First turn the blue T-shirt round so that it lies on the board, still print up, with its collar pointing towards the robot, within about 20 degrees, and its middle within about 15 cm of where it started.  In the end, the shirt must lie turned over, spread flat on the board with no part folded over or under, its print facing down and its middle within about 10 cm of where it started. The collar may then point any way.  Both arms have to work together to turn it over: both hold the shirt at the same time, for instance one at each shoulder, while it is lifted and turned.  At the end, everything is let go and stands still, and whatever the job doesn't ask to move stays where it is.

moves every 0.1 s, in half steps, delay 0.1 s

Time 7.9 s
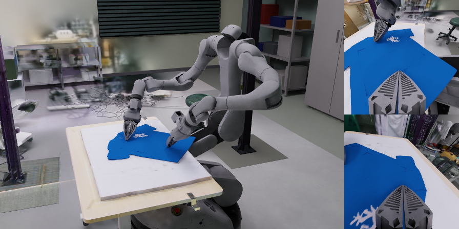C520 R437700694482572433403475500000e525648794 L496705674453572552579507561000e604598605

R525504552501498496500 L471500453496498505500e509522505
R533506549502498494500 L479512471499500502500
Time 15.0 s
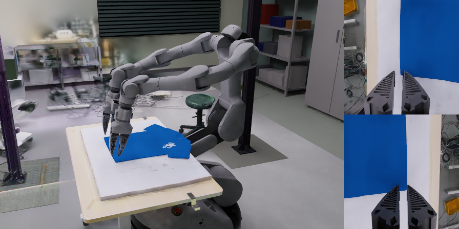C520 R408695702477597493409476465026e489608765 L433697631474597498589525537028e531586636

R480504486 L490506503
R493496489 L494500504e490488515
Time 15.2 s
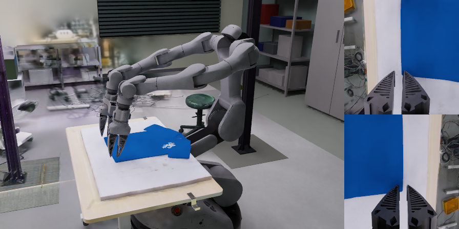C520 R404696701476597495410476464026e490607758 L432699630476597496590524536028e528585640

R496492494 L497496501e495488509
R494494500 L493490502
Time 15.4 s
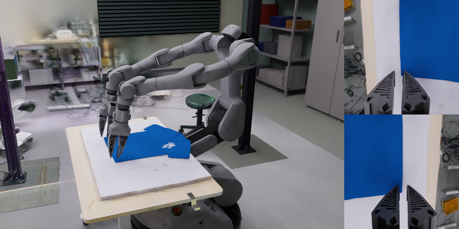C520 R404696700476597495410476463026e491607756 L432699630476597495590524535028e528585641

R494494500 L495492502
R496494500 L497496501
